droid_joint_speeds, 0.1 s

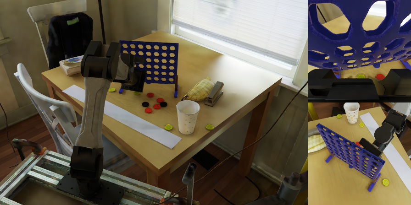R joints 12 133 84 13 7 5, 567 110 20, 81 6 -58, 7 -100 -1, 52. Camera -405 -364 726, 75 30 -59, 37 -93 0

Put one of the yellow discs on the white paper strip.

[0.00, 0.02, -0.02, 0.03, 0.00, 0.00, 0.28]
